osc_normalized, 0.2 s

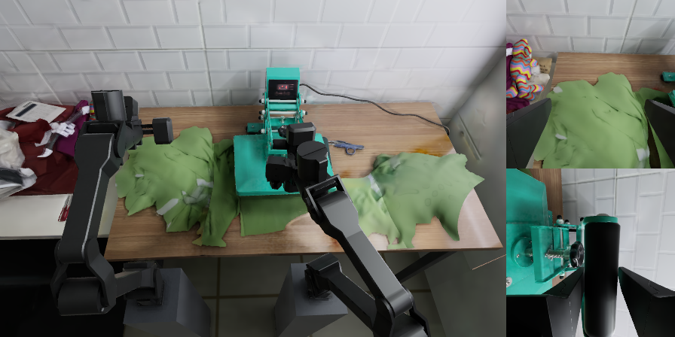R 292 -153 286, 94 14 -31, 31 0 95, 32. L 353 229 293, 78 0 -63, 0 -100 1, 86. Camera -182 -36 895, 55 -3 -83, -4 -100 0

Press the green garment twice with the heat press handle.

[0.029, -0.007, 0.061, 0.000, 0.000, 0.000, 0.29, 0.000, 0.000, 0.000, 0.000, 0.000, 0.000, -1.00]
